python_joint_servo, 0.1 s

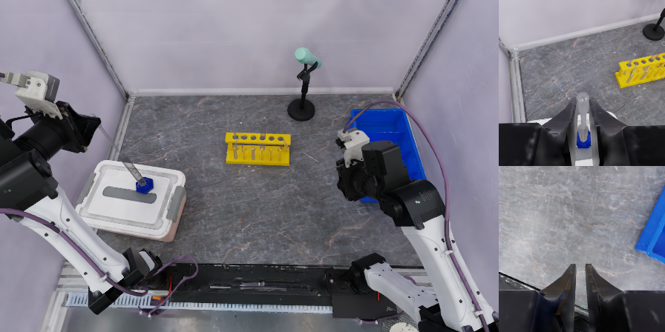R joints 22 53 72 -64 -2 -1, 200 -216 266, 64 30 -71, 42 -91 0, 11. L joints 42 70 119 -74 55 21, 236 343 482, 93 -26 -24, -27 -96 0, 9. Camera -154 -13 967, 50 4 -87, 3 -100 -4
right.servo_j([0.392, 0.923, 1.254, -1.121, -0.027, -0.022])
right.gripper.move(0.011)
left.servo_j([0.740, 1.224, 2.070, -1.293, 0.959, 0.375])
left.gripper.move(0.009)

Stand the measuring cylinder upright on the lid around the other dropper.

left.servo_j([0.750, 1.222, 2.053, -1.283, 0.965, 0.382])
left.gripper.move(0.000)
